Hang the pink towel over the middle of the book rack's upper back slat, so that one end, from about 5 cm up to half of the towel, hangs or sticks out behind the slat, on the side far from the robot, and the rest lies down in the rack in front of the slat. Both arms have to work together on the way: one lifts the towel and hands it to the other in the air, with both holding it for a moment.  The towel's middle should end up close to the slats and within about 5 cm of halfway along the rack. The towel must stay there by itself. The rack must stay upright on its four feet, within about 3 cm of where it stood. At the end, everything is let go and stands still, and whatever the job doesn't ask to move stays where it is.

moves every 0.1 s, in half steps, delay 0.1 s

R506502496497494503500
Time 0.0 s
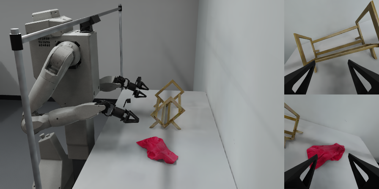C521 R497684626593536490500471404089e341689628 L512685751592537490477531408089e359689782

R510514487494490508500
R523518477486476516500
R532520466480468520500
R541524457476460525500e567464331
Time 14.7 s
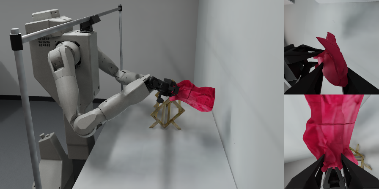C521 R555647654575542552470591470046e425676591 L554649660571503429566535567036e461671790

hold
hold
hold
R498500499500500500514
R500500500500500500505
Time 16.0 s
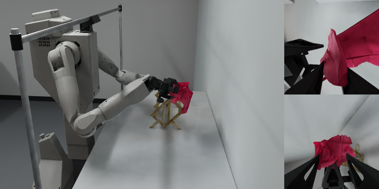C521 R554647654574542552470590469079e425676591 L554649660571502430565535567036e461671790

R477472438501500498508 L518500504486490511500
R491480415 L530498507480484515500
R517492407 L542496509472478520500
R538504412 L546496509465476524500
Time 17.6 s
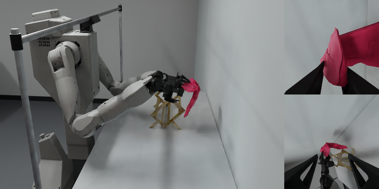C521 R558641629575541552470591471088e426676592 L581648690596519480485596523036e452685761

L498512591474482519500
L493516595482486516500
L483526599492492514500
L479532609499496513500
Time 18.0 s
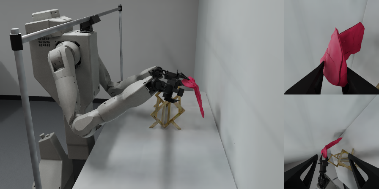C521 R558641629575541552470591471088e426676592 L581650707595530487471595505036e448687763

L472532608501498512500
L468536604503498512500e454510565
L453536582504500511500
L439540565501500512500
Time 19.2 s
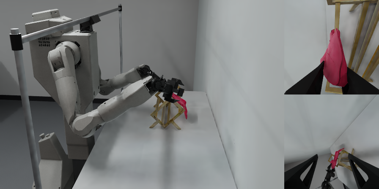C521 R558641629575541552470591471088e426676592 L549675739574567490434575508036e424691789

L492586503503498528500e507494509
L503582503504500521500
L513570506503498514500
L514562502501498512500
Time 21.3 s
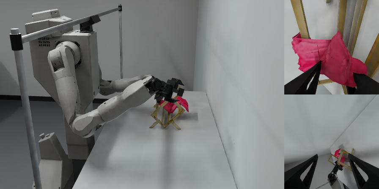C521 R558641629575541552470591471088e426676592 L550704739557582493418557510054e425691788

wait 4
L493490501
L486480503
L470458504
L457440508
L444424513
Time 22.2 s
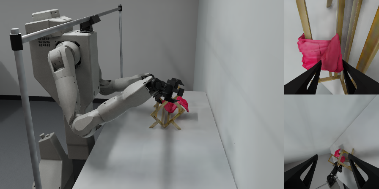C521 R558641629575541552470591471088e426676592 L546699738556582492418557510054e424690789

L435416513
L430410511
L427408512e500470565
L443428510e506466566
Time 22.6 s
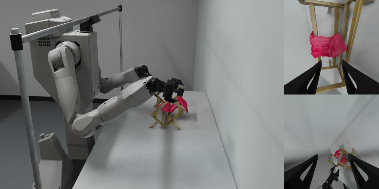C521 R558641629575541552470591471088e426676592 L533682740556582492418557509054e422688795

L461446514
L482474507
L494490499e503492512
Le502494510
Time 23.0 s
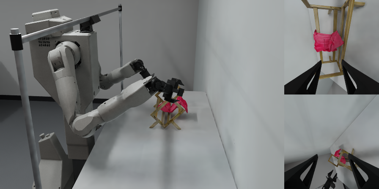C521 R558641629575541552470591471088e426676592 L527674742557582493418557509054e423684804

hold
hold
hold
hold
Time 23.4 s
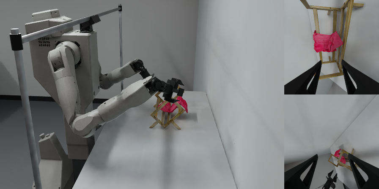C521 R558641629575541552470591471088e426676592 L526674742556582493418557510054e423684804

hold
hold
hold
hold
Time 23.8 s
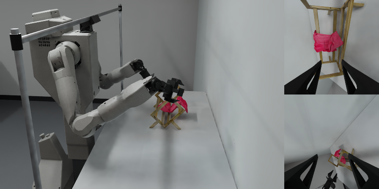C521 R558641629575541552470591471088e426676592 L526674742556582493418557510054e423684804

hold
hold
hold
hold
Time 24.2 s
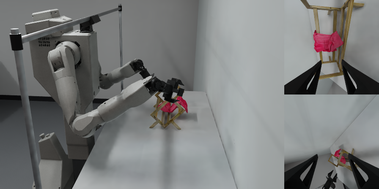C521 R558641629575541552470591471088e426676592 L526674742556582493418557510054e423684804

hold
hold
hold
hold
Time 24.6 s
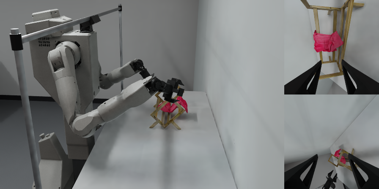C521 R558641629575541552470591471088e426676592 L526674742556582493418557510054e423684804

done
